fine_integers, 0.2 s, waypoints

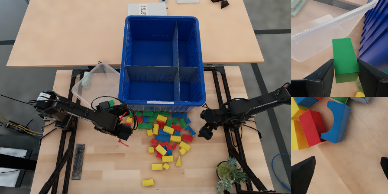R -52 -288 51, -20 38 -90, 70 -59 -40, 80. L 49 195 161, 75 4 -66, 20 -97 17, 29. Camera -304 22 1037, 42 0 -91, -2 -100 -1
-5231,-28796,5143,-24671,-10898,350,7980,4921,19544,16120,27685,3870,12606,2876

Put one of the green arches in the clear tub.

-5231,-28800,5140,-24669,-10907,350,7980,6662,20018,20334,27891,5333,10378,44
